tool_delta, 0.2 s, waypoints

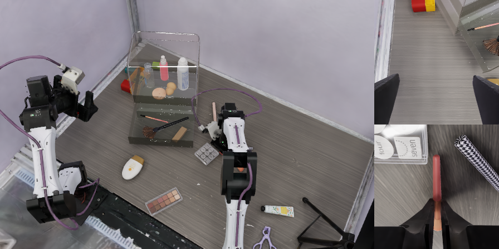R 168 1198 616, -2 100 0, 71 1 70, 8. L -342 940 701, 44 50 75, 86 1 -51, 89. Camera 1215, 0 84 54, 100 0 0

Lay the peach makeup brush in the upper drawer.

R504504462497502501492 L500500500500500500499
